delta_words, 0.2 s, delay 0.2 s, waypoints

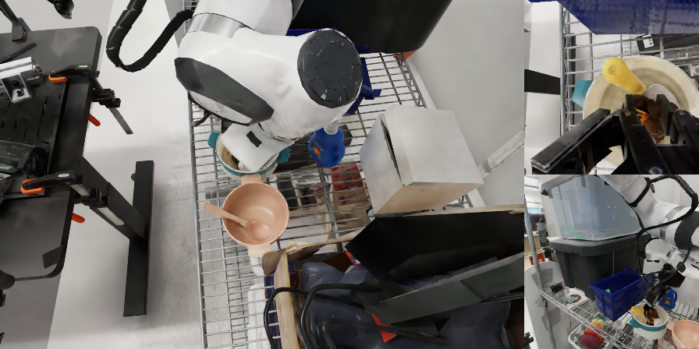R -21 528 350, -24 89 39, 97 22 10, 26. Camera 611, 0 89 45, 100 0 0

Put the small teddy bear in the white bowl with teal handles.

R right 5 down 6 near 1 ccw 1 tipright 2 close 26
